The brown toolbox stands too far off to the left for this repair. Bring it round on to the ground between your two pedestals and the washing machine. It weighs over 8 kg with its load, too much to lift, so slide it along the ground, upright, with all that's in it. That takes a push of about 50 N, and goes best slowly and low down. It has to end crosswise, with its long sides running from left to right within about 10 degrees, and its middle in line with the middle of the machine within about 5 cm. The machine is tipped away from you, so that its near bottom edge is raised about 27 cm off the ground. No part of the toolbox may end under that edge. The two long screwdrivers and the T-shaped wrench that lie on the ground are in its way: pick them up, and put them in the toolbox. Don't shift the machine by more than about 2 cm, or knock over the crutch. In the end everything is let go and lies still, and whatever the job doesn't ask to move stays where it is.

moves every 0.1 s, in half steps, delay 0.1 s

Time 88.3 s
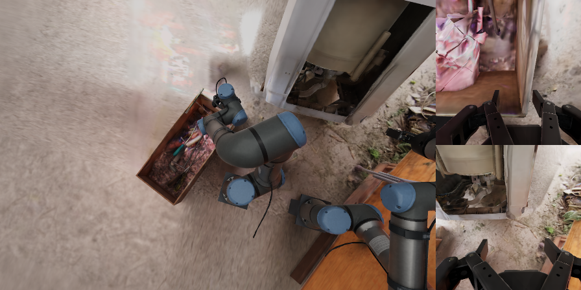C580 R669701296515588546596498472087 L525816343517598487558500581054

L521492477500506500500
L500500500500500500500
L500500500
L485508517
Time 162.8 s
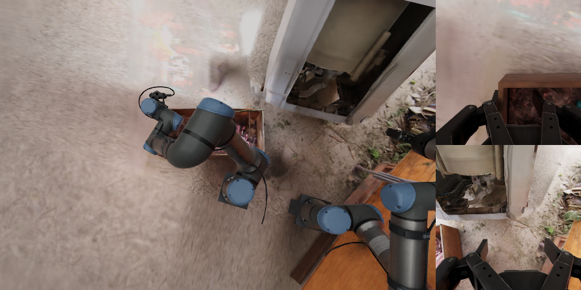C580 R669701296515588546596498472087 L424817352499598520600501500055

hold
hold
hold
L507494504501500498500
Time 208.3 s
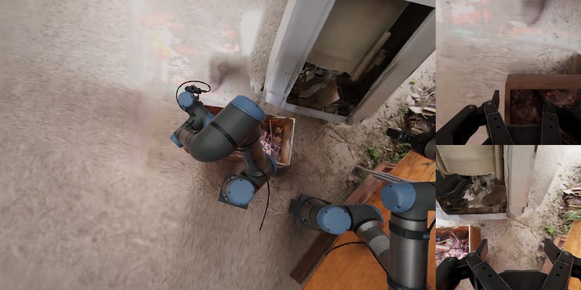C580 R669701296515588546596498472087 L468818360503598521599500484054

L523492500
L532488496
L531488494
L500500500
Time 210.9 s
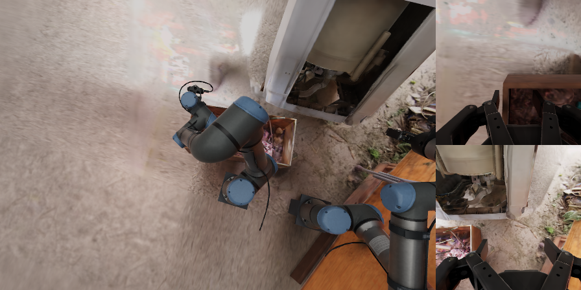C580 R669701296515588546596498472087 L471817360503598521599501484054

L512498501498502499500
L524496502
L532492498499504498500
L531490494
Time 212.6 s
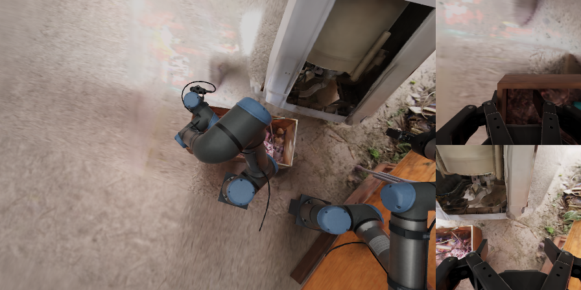C580 R669701296515588546596498472087 L475817359504598520599500484055

L500500500
L478514506
L469512508
L459516512
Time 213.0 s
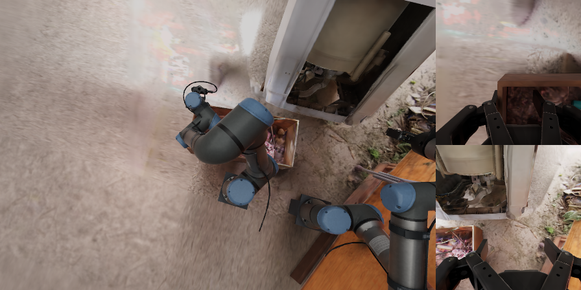C580 R669701296515588546596498472087 L476816359503598520599500483055

L464512509
L503500503500502500500
L520496501
L532494498501504498500
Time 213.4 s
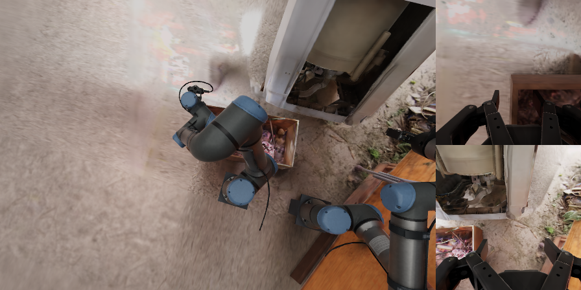C580 R669701296515588546596498472087 L472818360504598520599500483055

L533490494
L532492490
L532494490
L534498491500502500500
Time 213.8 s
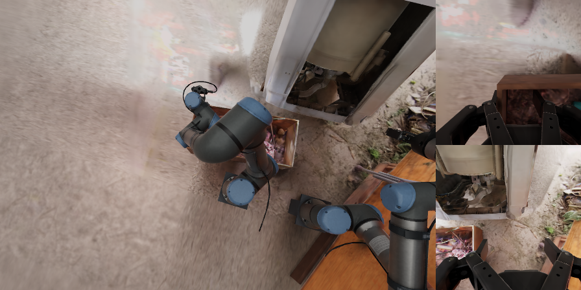C580 R669701296515588546596498472087 L477817359504598521598499482055

L500500500500500500500
L500500500
L487502503
L486500505
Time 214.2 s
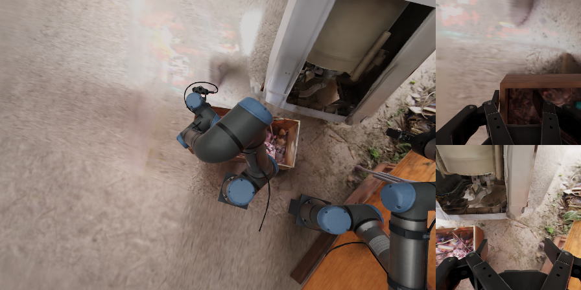C580 R669701296515588546596498472087 L477817359504598521598500482054

L493500502
L511498499
L523496500498502501500
L533494494
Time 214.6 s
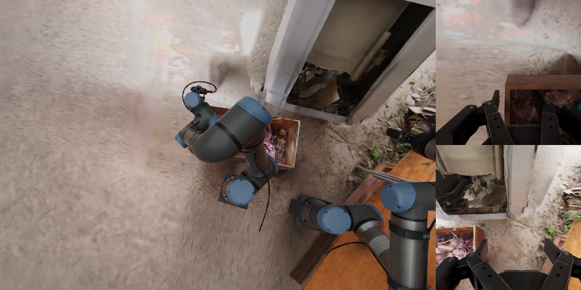C580 R669701296515588546596498472087 L477817359504598521598499482054

L531490494
L532490490
L500500500
L500500500
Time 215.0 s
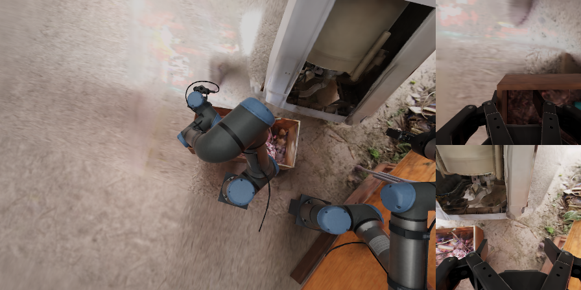C580 R669701296515588546596498472087 L479816359503598520598501482055

L485508502
L491506502
L493502502
hold
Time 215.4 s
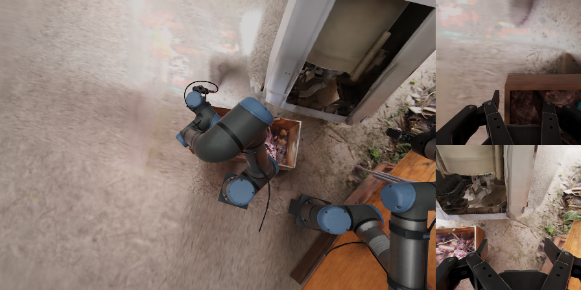C580 R669701296515588546596498472087 L477817359504598520598500482054

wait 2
L511498499
L522498496
L531494494
L529490491
L533490493
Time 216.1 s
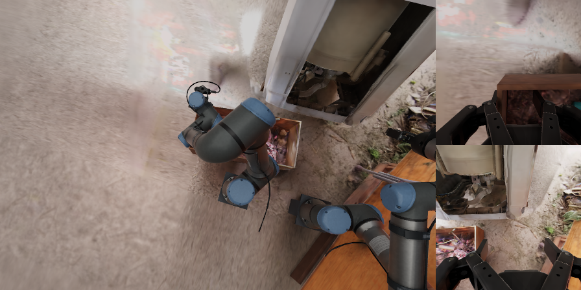C580 R669701296515588546596498472087 L480817359503598520598500482055

L500500500500500500500
L500500500
hold
L493504504
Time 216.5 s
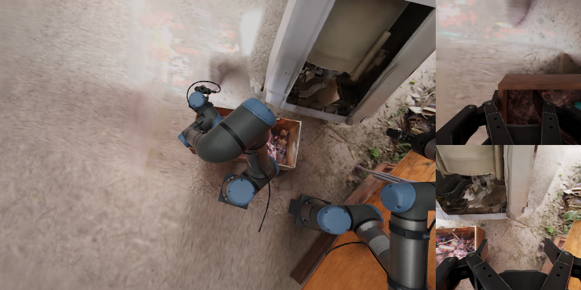C580 R669701296515588546596498472087 L480817359503598520598501482055

hold
L509496498
L520494495501502498500
L529490491
L529490491
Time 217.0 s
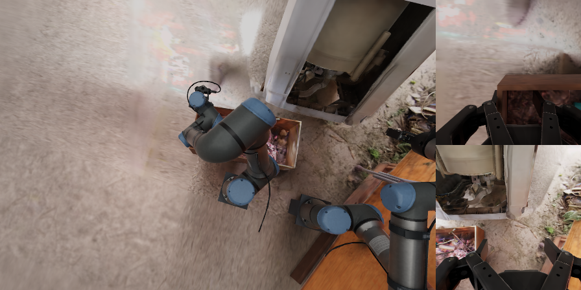C580 R669701296515588546596498472087 L480817359503598520598501482055

L500500500500500500500
L500500500
L487508503
L488506505
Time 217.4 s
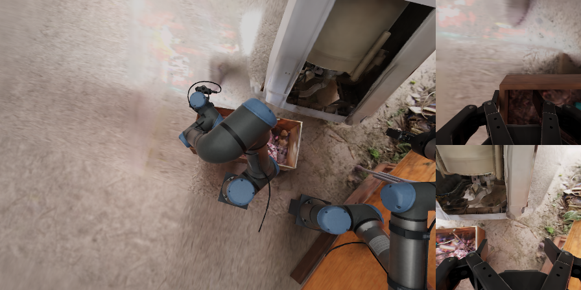C580 R669701296515588546596498472087 L481816359503598520598501482054

L493502502
L512498495
L523496492499500498500
L530494490
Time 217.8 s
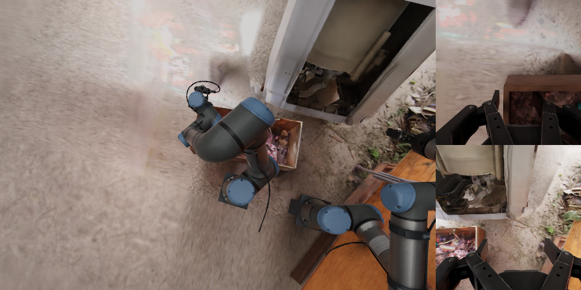C580 R669701296515588546596498472087 L480817359503598520598501482054

L529492491
L534492491501502498500
L500500500500500500500
L500500500
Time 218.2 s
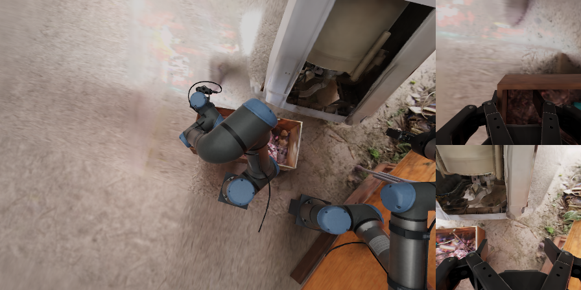C580 R669701296515588546596498472087 L481817359503598520598501482055

L501500496
L504496499
L493502502
L511502497
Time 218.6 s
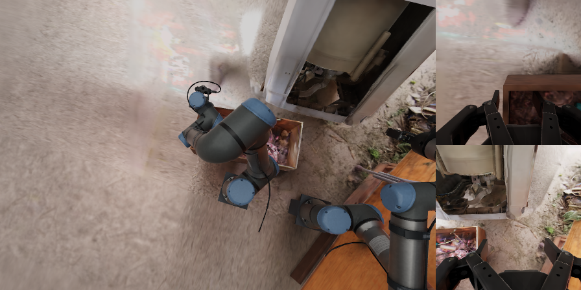C580 R669701296515588546596498472087 L481817359503598520598500482054

L521500493
L530496490
L527492491500502500500
L500500500500500500500
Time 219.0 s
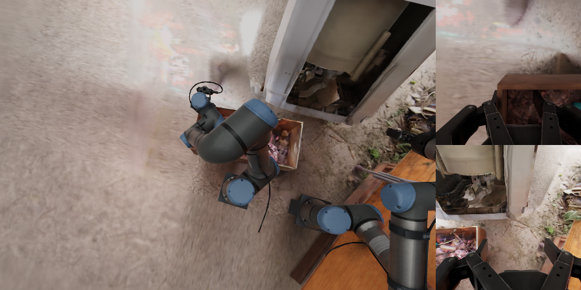C580 R669701296515588546596498472087 L483817358503598520598501482055

L500500500
hold
L495502503
hold
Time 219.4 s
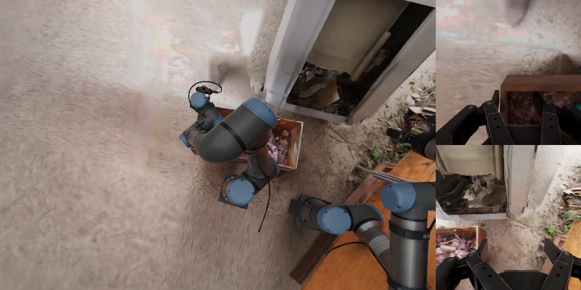C580 R669701296515588546596498472087 L482817359503598520598501482055

hold
L509498496
L521496493501502498500
L527492491
L500500500500500500500
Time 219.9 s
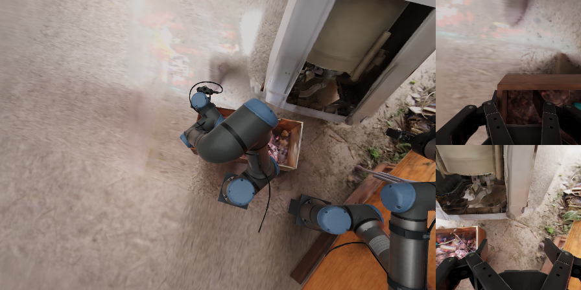C580 R669701296515588546596498472087 L483817358503598520598501482055

L500500500
L504498501
hold
hold
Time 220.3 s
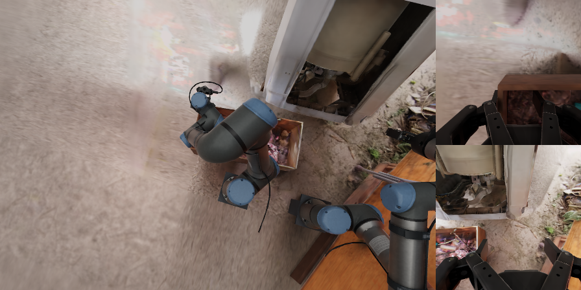C580 R669701296515588546596498472087 L483817359503598520598501482055

L511496499
L521492493501502498500
L529490491
L500500500500500500500
L500500500
L489510503
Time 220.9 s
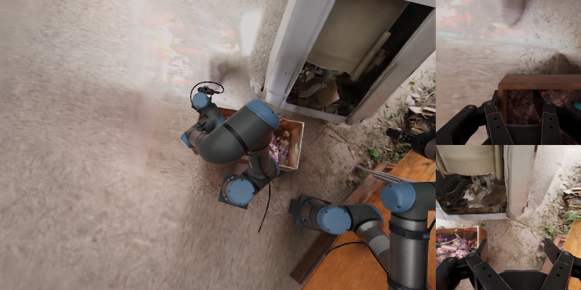C580 R669701296515588546596498472087 L484816358503598520598501482055

L491506504
hold
L509496498501502498500
L520492495
L529488491
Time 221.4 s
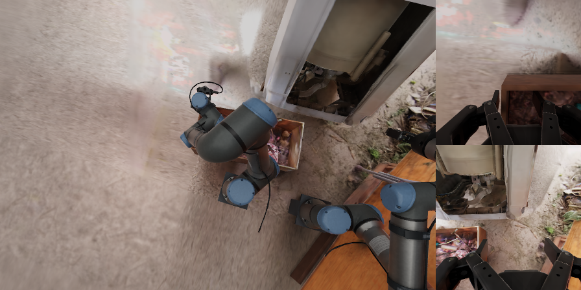C580 R669701296515588546596498472087 L483817358503598520598500482054

L529488491501502498500
L500500500500500500500
L500500500
hold
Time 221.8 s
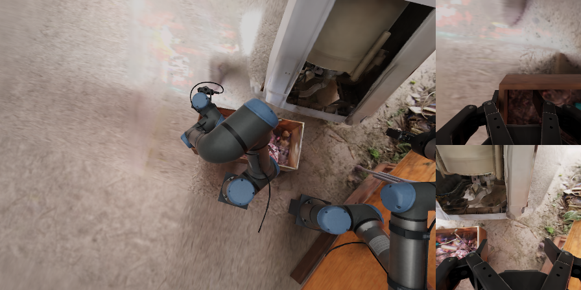C580 R669701296515588546596498472087 L484817358503598520598501482055

L495504503
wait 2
L509496498
L519492497501502498500
L529490493
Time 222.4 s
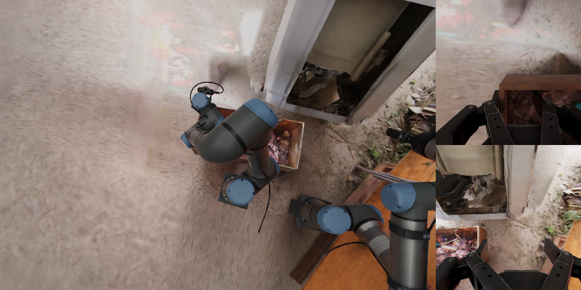C580 R669701296515588546596498472087 L484817358503598520598501481055

L500500500500500500500
L500500500
L494508500
hold
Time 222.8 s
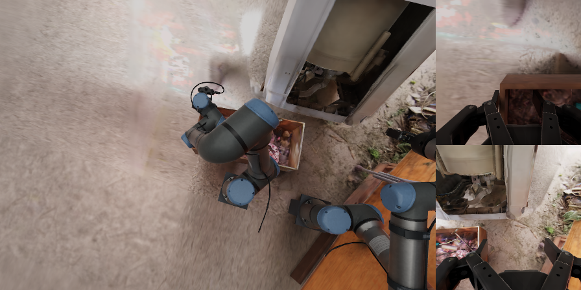C580 R669701296515588546596498472087 L484817358503598520598501481054

hold
L510496501501500498500
L519492499501502496500
L528490495
L531490492
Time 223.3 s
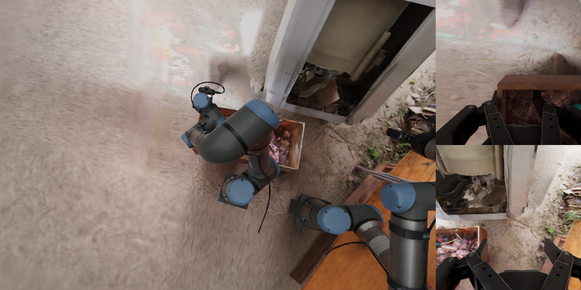C580 R669701296515588546596498472087 L485817358504598521598500481055

L500500500500500500500
L500500500
L487508503
L493502502
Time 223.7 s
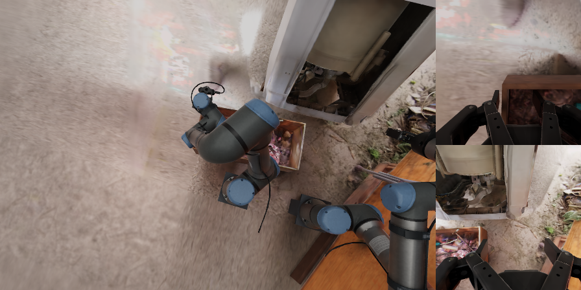C580 R669701296515588546596498472087 L485817358503598521598501481054

L494502500
L512500495
L524498494498502499500
L531494494
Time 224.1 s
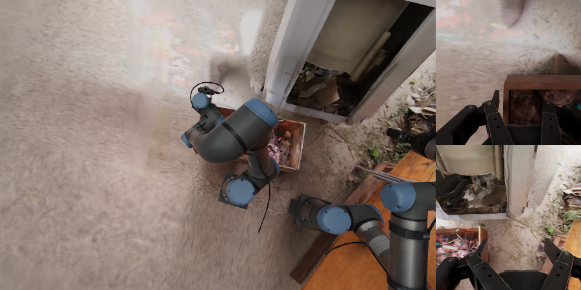C580 R669701296515588546596498472087 L485817358504598521598500481054

L531492492
L534492489
L500500500
L500500500500500500500
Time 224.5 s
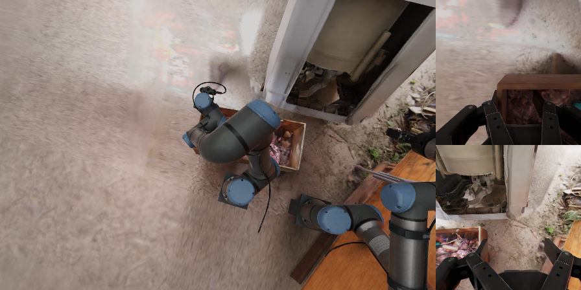C580 R669701296515588546596498472087 L487817358503598520598501481055

L491506502
L491506504
L494504500
hold
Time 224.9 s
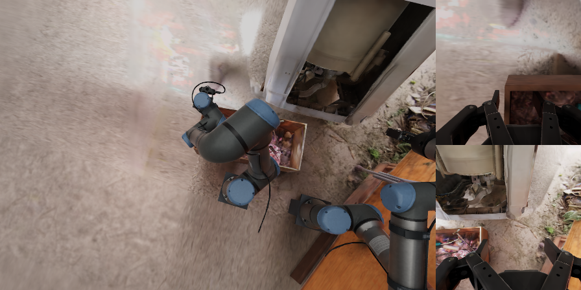C580 R669701296515588546596498472087 L486817359503598520598501481054

L511500497
L522498494501502498500
L531494492
L529490491
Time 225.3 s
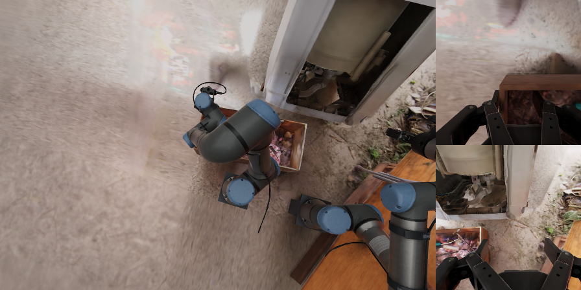C580 R669701296515588546596498472087 L487817358504598520598500480054

L500500500
L500500500
hold
L495502503
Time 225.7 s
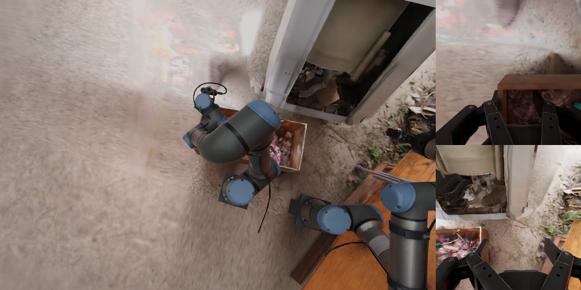C580 R669701296515588546596498472087 L488817358504598520598500480055

hold
L509496498
L520492495
L529490491
L532490490
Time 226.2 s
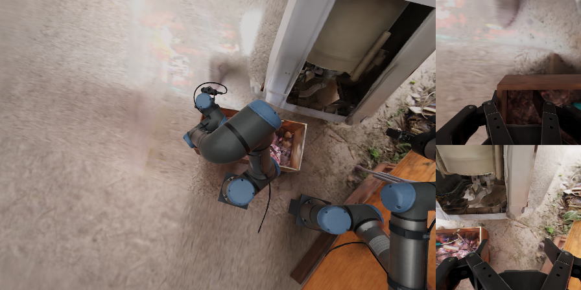C580 R669701296515588546596498472087 L488817358504598520598500480055

L500500500
L500500500
L484512504
L491512502
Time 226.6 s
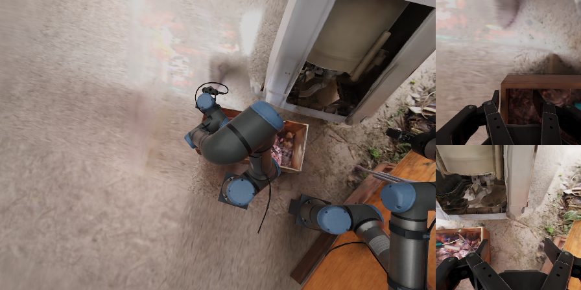C580 R669701296515588546596498472087 L489816358503598521598501480055

hold
L511498499
L521496498
L531494494
L529492491
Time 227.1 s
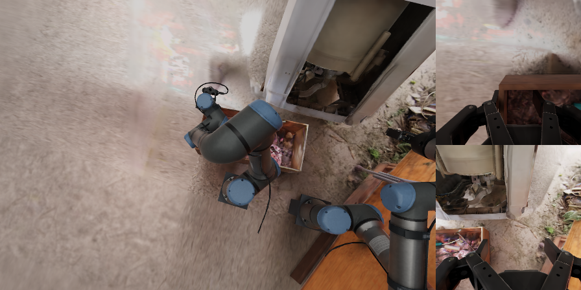C580 R669701296515588546596498472087 L490817358504598520598500480055

L534490489500502500500
L500500500500500500500
L500500500
L482510505
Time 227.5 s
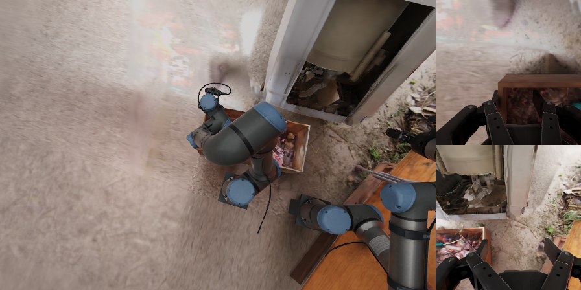C580 R669701296515588546596498472087 L493815357503598521598501480055

L478510506
L491504504
L504504501
L523500498498504499500
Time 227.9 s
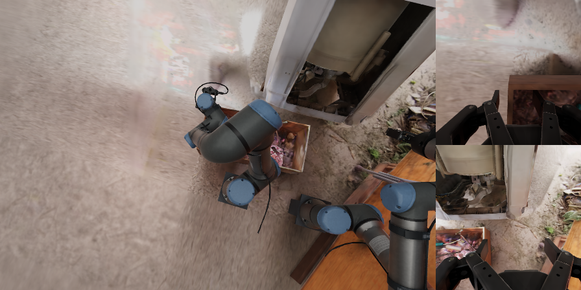C580 R669701296515588546596498472087 L490817358503598521598501480054

L533498493
L530492490
L528490487
L500500500
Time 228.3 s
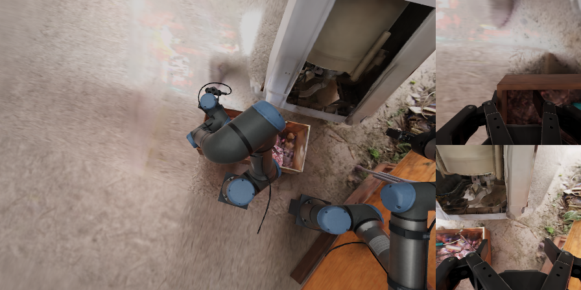C580 R669701296515588546596498472087 L493817357504598520598501478055

L500500500
L488512507
L483508508
L491504504
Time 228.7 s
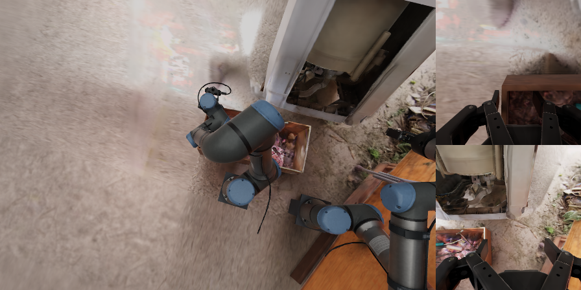C580 R669701296515588546596498472087 L493817358504598520598501478055

L493502502
L512498495
L521494493
L530490490
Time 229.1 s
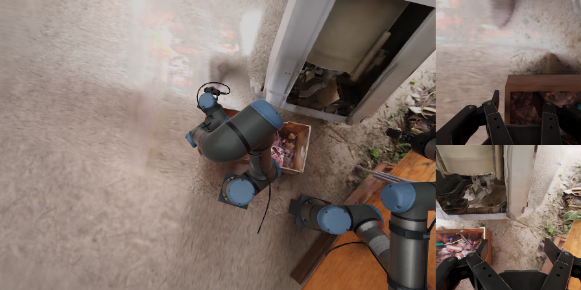C580 R669701296515588546596498472087 L493818358504598520598500478055

L527490491
L528490487501502498500
L500500500500500500500
L500500500
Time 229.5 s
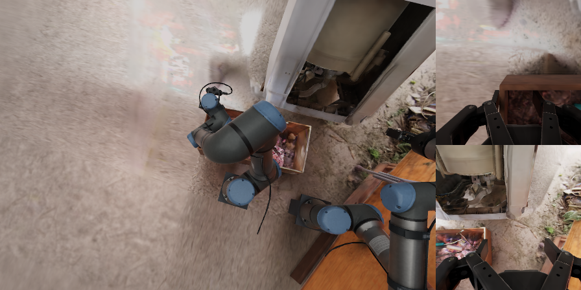C580 R669701296515588546596498472087 L494817357503598520598501479055

hold
hold
hold
L512498495
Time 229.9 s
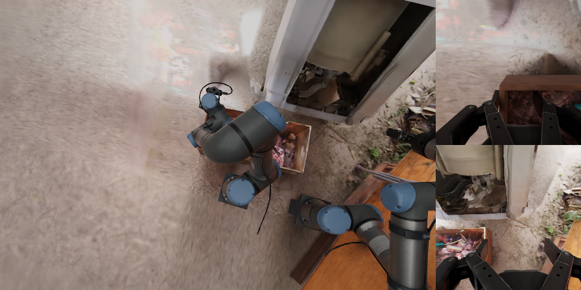C580 R669701296515588546596498472087 L494817358503598520598501479055

L521496491499502496500
L530492488
L500500500500500500500
L500500500
hold
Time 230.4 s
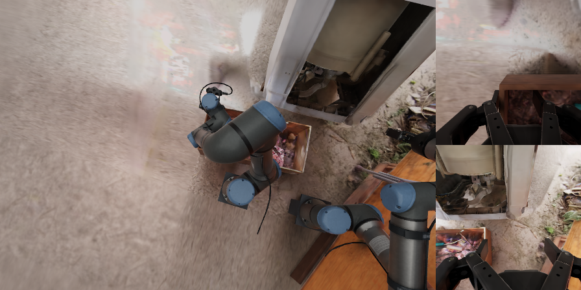C580 R669701296515588546596498472087 L494817357503598520598502479055

L496504501
hold
L511496499
L522492496501502496500
L531488492
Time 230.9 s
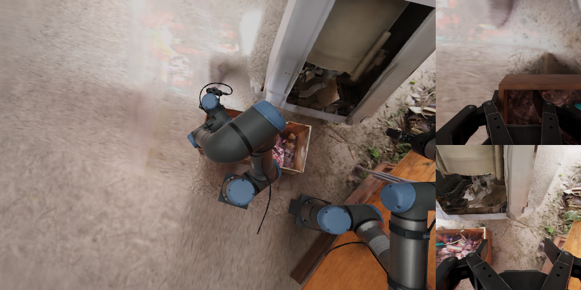C580 R669701296515588546596498472087 L495817357503598520598501479055

L500500500500500500500
L500500500
L488514505
L484510506
